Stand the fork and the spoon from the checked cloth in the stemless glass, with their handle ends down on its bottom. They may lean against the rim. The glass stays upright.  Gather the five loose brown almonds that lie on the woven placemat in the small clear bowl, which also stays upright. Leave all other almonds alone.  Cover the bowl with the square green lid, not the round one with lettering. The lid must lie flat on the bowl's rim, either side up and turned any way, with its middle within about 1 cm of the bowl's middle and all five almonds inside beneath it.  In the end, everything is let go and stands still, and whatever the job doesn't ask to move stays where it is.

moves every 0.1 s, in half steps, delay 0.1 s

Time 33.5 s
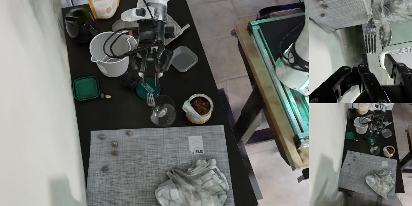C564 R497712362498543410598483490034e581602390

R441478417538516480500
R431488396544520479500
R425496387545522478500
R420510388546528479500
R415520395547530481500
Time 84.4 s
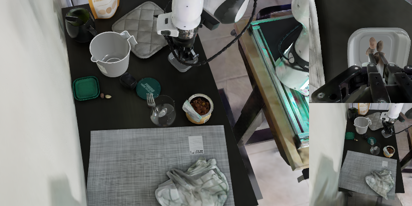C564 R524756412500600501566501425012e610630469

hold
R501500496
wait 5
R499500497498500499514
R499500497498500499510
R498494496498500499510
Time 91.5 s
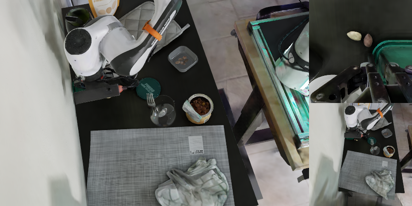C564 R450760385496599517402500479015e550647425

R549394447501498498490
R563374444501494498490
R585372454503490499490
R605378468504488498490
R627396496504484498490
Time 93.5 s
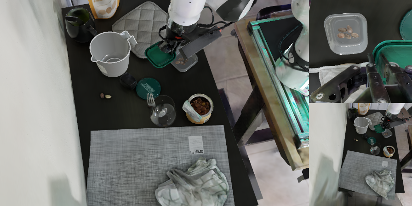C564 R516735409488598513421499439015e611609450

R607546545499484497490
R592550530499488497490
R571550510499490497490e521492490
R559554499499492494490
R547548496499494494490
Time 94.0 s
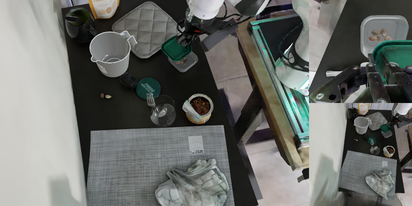C564 R529742419487598513424498435015e623609452

R539542496502494494490
R533530494503496495490
R529524493503496495490
R528516495505498496490
R527514497
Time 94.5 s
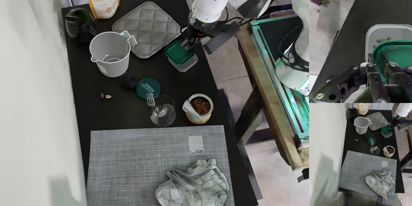C564 R531747419487599511425498434015e621610454

R526512498
R526512498
R524510497
R518508498
R512504501
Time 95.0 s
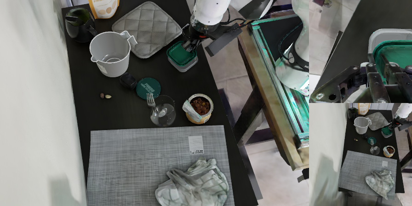C564 R533748418488599512426499433015e620609452

R504500501
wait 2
R497498498
R497498498
R497498498
R497498498
R497498498
R497498498
R497498498
R496500495
R496500495
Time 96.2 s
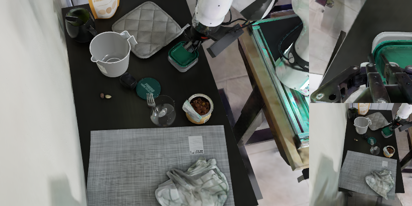C564 R535749418489598513426501433015e619607450

R495504497
R495508497
R497510498
R497514501
R496512502500500500514
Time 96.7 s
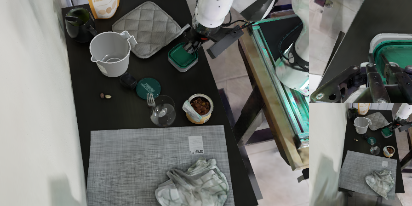C564 R534749417488598513426500433015e619608451

R497510505500500500513
R495506504498500499513
R495504504498500499505
R496498502
R499492502
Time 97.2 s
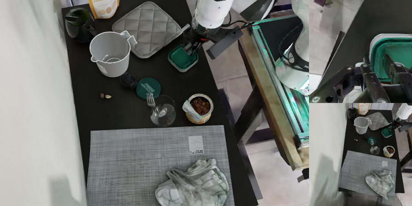C564 R534750417488598513426500433028e618608451

R499472502498498499506
R501450503498498499506
R505418506499498497519
R516398509501498496514
R524390507501498496527
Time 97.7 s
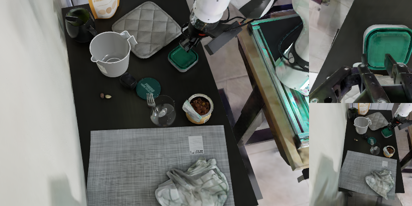C564 R531742417486598513425498434038e624607450

R527388504499498494518
R528406502496498495521
R527424499496496495515
R528452498496496495507
R527472497497496493500
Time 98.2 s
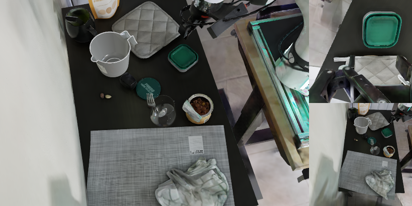C564 R531723419486598514425498434068e640610451

R527490497497496493500
R527498497500496493500
R526502498500496493500
R526502498501496491500
R526504498501496491500
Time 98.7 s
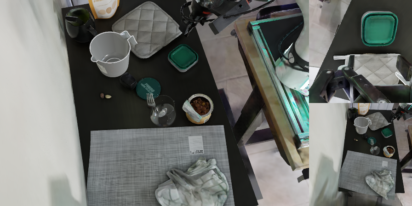C564 R532721418486598513425497434070e644612452

R520502499502496494500
R514502500
R509500501
hold
hold
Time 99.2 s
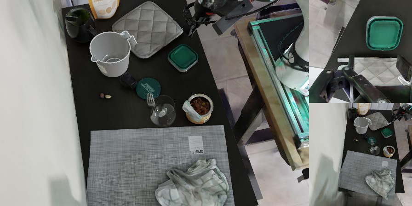C564 R534721418488598513426500433070e645612451

hold
hold
hold
hold
hold
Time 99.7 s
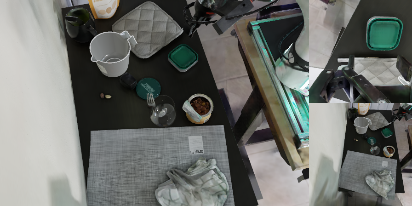C564 R535721418488598513426500432070e645612452

hold
hold
hold
hold
hold
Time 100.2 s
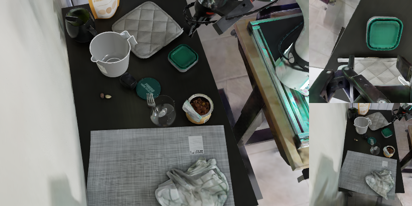C564 R535721418488598513426500432070e645612452

hold
hold
hold
hold
hold
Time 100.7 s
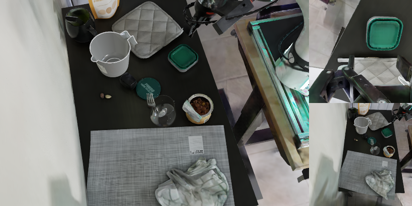C564 R535721418488598513426500432070e645612452

done
